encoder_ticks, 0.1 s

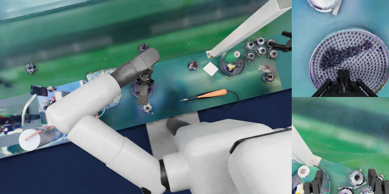R joints -21 41 54 -117 11 57 71, 361 -433 199, 74 32 -59, 38 -93 -3, 72. L joints -106 38 128 -103 9 -50 -59, 317 181 29, -19 7 -98, 35 94 0, 1. Camera 209 202 835, 6 -2 -100, -23 -97 0
1808,2520,2664,717,2179,2697,2858,72,843,2478,3503,878,2154,1482,1373,1

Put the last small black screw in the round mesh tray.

1808,2520,2664,717,2179,2697,2858,72,854,2464,3499,899,2158,1476,1379,0
